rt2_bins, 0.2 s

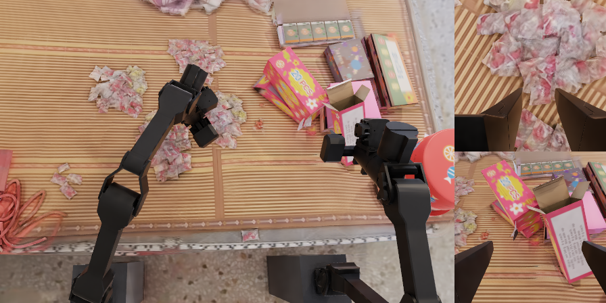R 350 -307 254, 73 1 -69, 1 -100 -1, 86. L 462 48 43, 15 -29 -94, -85 -53 3, 31. Camera 83 90 1012, 28 -12 -95, -3 -99 12

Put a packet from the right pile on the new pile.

0 128 128 128 128 128 128 0 128 128 120 128 128 126 164
